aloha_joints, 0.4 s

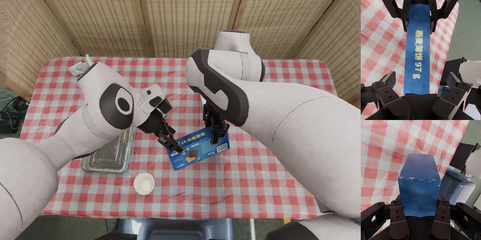R joints 3 19 8 -109 8 94 33, 450 -120 176, -58 7 -81, -77 -37 52, 42. L joints -7 0 -8 -135 -49 118 27, 415 -6 210, -25 -62 -74, -76 -35 55, 85. Camera 235 -27 863, 36 2 -93, 5 -100 0
[-0.124, 0.004, -0.145, -2.354, -0.853, 2.064, 0.480, 1.00, 0.054, 0.340, 0.141, -1.895, 0.144, 1.634, 0.583, 0.50]

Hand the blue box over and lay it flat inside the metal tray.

[-0.150, 0.065, -0.172, -2.350, -0.884, 2.143, 0.508, 1.00, 0.054, 0.340, 0.141, -1.895, 0.144, 1.631, 0.583, 0.03]
